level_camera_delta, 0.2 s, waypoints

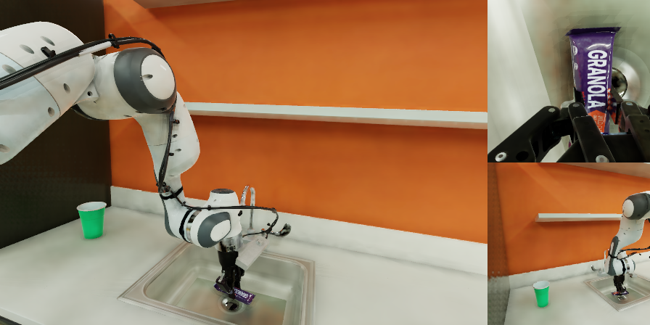R -3 539 685, 15 99 6, -50 12 -85, 29. Camera 456, 1 17 99, 100 -5 0

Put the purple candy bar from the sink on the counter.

R470431474501500499471
